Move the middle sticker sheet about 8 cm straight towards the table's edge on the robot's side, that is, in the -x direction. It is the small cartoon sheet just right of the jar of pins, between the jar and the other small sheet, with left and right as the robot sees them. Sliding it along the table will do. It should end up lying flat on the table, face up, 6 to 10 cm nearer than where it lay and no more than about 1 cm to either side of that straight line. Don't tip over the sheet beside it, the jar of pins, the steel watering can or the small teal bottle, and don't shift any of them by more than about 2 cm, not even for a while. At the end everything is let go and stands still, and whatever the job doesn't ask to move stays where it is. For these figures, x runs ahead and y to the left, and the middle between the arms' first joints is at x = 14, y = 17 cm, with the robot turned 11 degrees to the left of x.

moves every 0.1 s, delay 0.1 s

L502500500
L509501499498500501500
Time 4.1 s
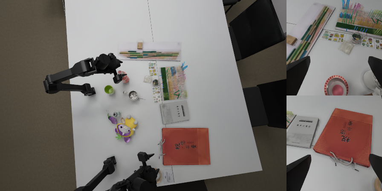C583 R521681172572565523531500405086 L471685321570567524532501405087

L519503498496499502500
L529504496495499502500
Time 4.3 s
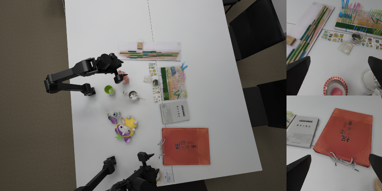C583 R521681172572565523531500405086 L473685321569568523532500405087

L537508494493498503500
L544512492492498504500
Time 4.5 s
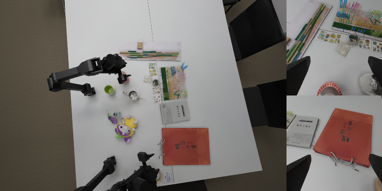C583 R521681172572565523531500405086 L480686320568571521533497406087

L549517488491498505500
L553524485491497505500
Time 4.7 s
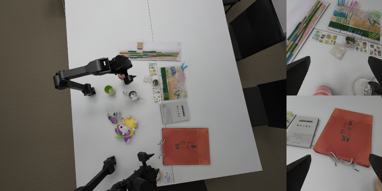C583 R521681172572565523531500405086 L489689318565574518534492406087

L554530481491497506500
L553536478492497506500
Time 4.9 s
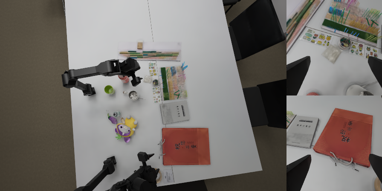C583 R521681172572565523531500405086 L499695314561578514537488408087

L551540475492496506500
L547544473493496507500
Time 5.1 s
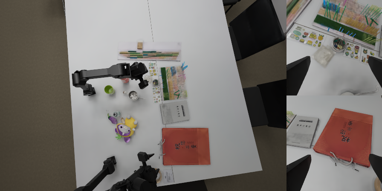C583 R521681172572565523531500405086 L510703310557581511539485409087

L541545472494496506500
L534544473495497506500
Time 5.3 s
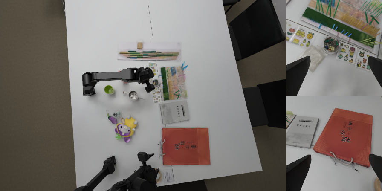C583 R521681172572565523531500405086 L519713304553585509543482411087

L528542475495497505500
L521535479496497504500
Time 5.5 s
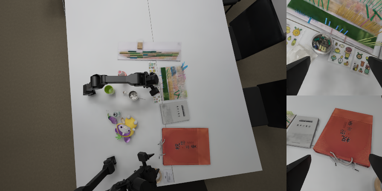C583 R521681172572565523531500405086 L525722298549587507545482413087

L514527484498498503500
L508515490
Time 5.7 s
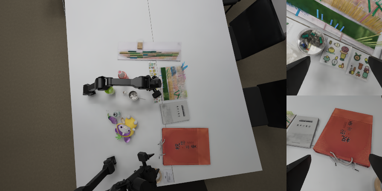C583 R521681172572565523531500405086 L528729294546589506548481414087

L504506496
hold
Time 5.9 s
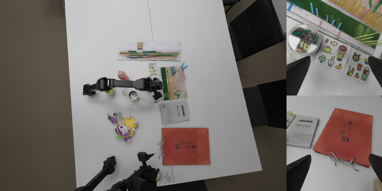C583 R521681172572565523531500405086 L530732293545589506548481414087

hold
hold
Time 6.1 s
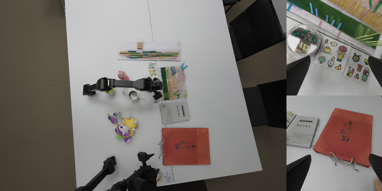C583 R521681172572565523531500405086 L530732293545589506548481414087

hold
L501505500497495500460
L502511502495491500460
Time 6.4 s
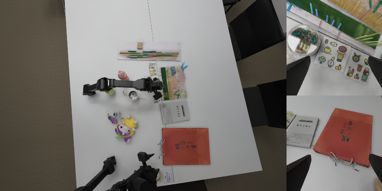C583 R521681172572565523531500405086 L530732293545589506549481415080

L502514501494489500460
L502515501494489500460
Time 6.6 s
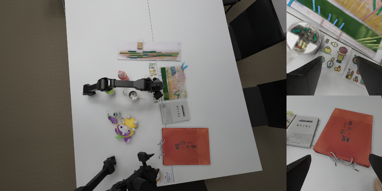C583 R521681172572565523531500405086 L530735293545589506555478419040

L502515500494489500478
L503515501494489500491
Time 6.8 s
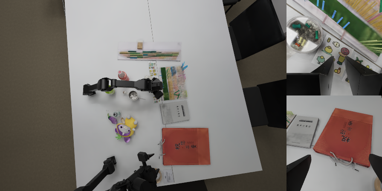C583 R521681172572565523531500405086 L531737293545589506561475425008

L504514500496493500507
L506513501498498500505
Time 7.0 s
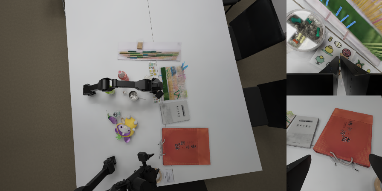C583 R521681172572565523531500405086 L531741293544590506566472430003

L507513501
L505509500
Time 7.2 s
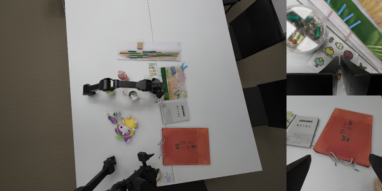C583 R521681172572565523531500405086 L532743293544590506567472431003

L505509501
L506511501
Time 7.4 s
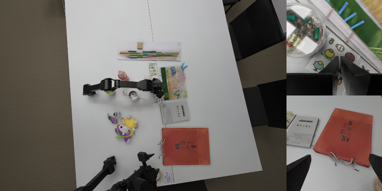C583 R521681172572565523531500405086 L533745294544590505567472431003

L504509501
L502509501
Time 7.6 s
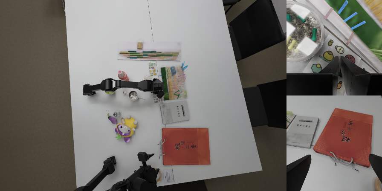C583 R521681172572565523531500405086 L534747294544590505567472431003

L502509500
L498508499500500501500
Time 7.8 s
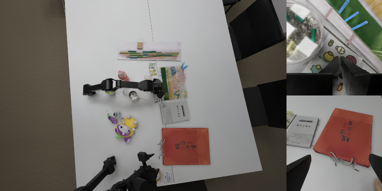C583 R521681172572565523531500405086 L535748294545589505566471431003

L492506499500500504500
L487506499500500506500
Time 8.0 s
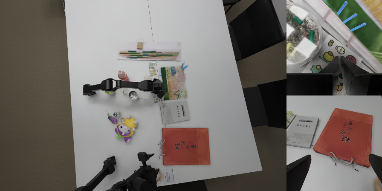C583 R521681172572565523531500405086 L535748294545589505566470431003

L483506498500500507500
L483506497499500507500
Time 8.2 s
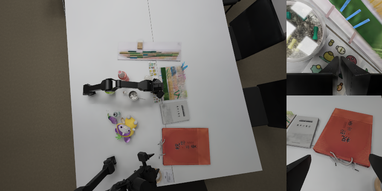C583 R521681172572565523531500405086 L533748294542590505567473431003

L482506497499500507500
L481506497499500508500
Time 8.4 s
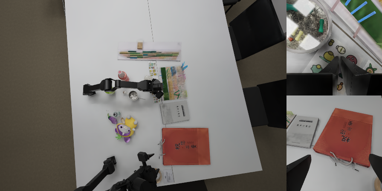C583 R521681172572565523531500405086 L530748293539592505568475431003

L482505497499500508500
L486506498499500506500
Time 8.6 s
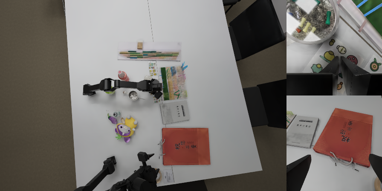C583 R521681172572565523531500405086 L527748293535594505569478431003

L486505498499500506500
L484506498499500507500
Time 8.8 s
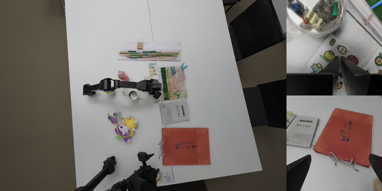C583 R521681172572565523531500405086 L524748293532595504570480431003

L482505497499500507500
L486505498499500506500
